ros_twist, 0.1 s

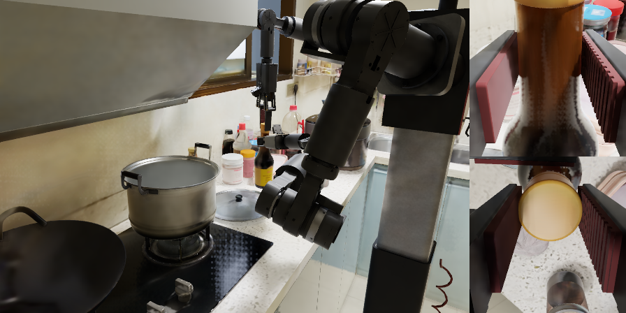R 436 17 252, -1 0 -100, 83 -56 0, 32. L 437 16 194, 76 -59 -25, -61 -79 0, 34. Camera -176 1043 529, 56 -77 -31, -81 -59 0

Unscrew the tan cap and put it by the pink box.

right_twist: {linear: {x: 0.001, y: 0.000, z: 0.012}, angular: {x: 0.00, y: 0.00, z: 0.66}}
right_gripper: {position: 0.000}
left_twist: {linear: {x: 0.000, y: 0.000, z: 0.000}, angular: {x: 0.00, y: 0.00, z: 0.00}}
left_gripper: {position: 0.000}
